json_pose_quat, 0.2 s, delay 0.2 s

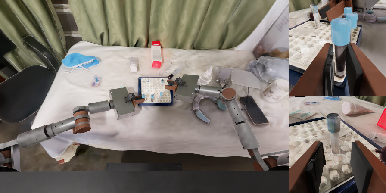R 604 -134 49, 42 85 -33, 89 -45 0, 27. L 513 12 50, 36 -90 -26, -93 -37 -2, 12. Base. Head 0 58. Camera 154 1 646, 53 -1 -85, 0 -100 1
{"right": {"position": [0.604, -0.134, 0.049], "rotation": [0.306, -0.693, -0.427, -0.493], "gripper": 0.027}, "left": {"position": [0.513, 0.012, 0.050], "rotation": [0.336, 0.655, -0.450, 0.505], "gripper": 0.012}, "base": [0.000, 0.000, 0.000], "head": [0.000, 1.007]}

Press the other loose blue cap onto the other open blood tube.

{"right": {"gripper": 0.026}, "left": {"position": [0.513, 0.013, 0.047], "rotation": [0.336, 0.655, -0.451, 0.505], "gripper": 0.000}}
